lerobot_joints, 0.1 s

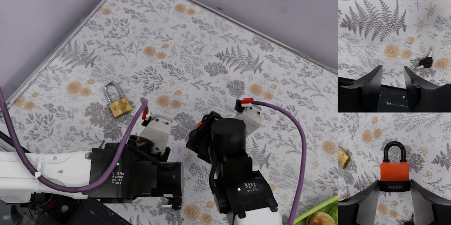R joints 43 99 69 -14 4 40, 329 17 119, 57 43 -70, 17 -90 -41, 48. L joints -57 87 66 -60 -25 -68, 188 91 114, 44 11 -89, 23 -97 0, 36. Camera 139 -6 762, 29 19 -94, 54 -84 0
{"right_j1.pos": 42.7, "right_j2.pos": 98.9, "right_j3.pos": 68.9, "right_j4.pos": -14.4, "right_j5.pos": 3.8, "right_j6.pos": 40.3, "right_grip.pos": 51, "left_j1.pos": -57.5, "left_j2.pos": 86.7, "left_j3.pos": 66.4, "left_j4.pos": -60.4, "left_j5.pos": -24.7, "left_j6.pos": -68.4, "left_grip.pos": 38}

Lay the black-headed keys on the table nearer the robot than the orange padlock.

{"right_j1.pos": 48.7, "right_j2.pos": 108.1, "right_j3.pos": 74.6, "right_j4.pos": -26.6, "right_j5.pos": 19.3, "right_j6.pos": 34.7, "right_grip.pos": 4, "left_j1.pos": -47.5, "left_j2.pos": 71.9, "left_j3.pos": 60.5, "left_j4.pos": -60.1, "left_j5.pos": -26.8, "left_j6.pos": -55.1, "left_grip.pos": 39}
